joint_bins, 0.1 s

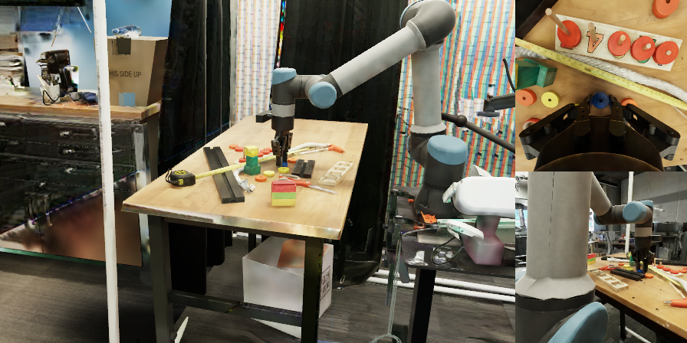R joints -342 -99 -113 -58 90 28, 519 26 23, 0 0 -100, -17 -99 0, 33. Camera 189 1500 497, 26 -91 -32, -96 -27 1

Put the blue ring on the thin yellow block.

128 130 130 125 128 128 0
